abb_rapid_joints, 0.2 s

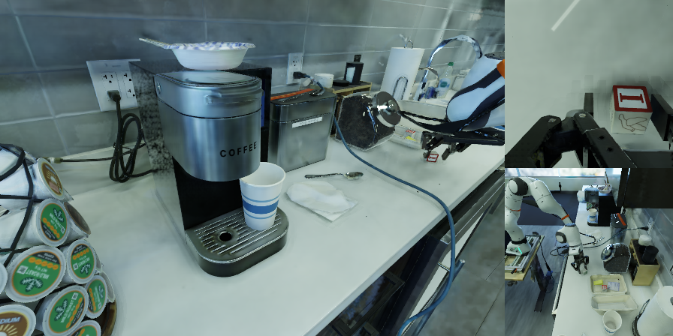R joints 8 30 -33 -119 13 163 17, 596 -306 23, 22 -28 -94, 75 66 -3, 53. Camera 334 633 387, 72 -50 -49, -56 -83 1
MoveAbsJ [7.5,29.6,-32.8,-118.7,12.6,163.2,17.2], vmax, fine, tool0;
g_MoveTo 52.6;

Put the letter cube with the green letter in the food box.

MoveAbsJ [5.8,30.9,-30.8,-117.8,14.2,165.1,16.5], vmax, fine, tool0;
g_MoveTo 48.0;
